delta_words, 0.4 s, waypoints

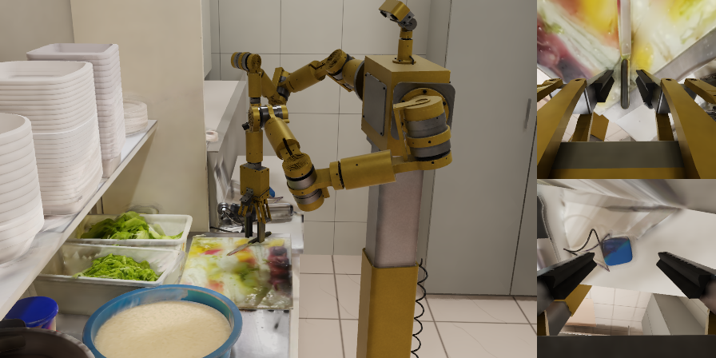R -48 753 2306, 1 100 -1, -10 1 100, 91. L -42 813 1718, 0 100 1, -75 -1 66, 37. Camera 842, 0 34 94, 100 0 0

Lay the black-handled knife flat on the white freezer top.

R near 1 tipaway 0 L down 4 tipaway 0 open 1
